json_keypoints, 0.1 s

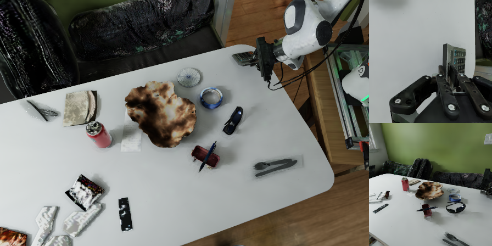R 425 -103 73, 39 -37 -84, 24 -84 48, 17. Camera 674 623 881, 3 -46 -89, -100 -7 0
{"arm": {"points": [378.4, -58.5, 174.1, 420.7, -87.0, 63.9, 429.8, -118.5, 81.9]}}

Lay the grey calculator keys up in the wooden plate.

{"arm": {"points": [381.4, -77.3, 237.7, 426.7, -118.6, 134.1, 431.6, -135.0, 144.7]}}
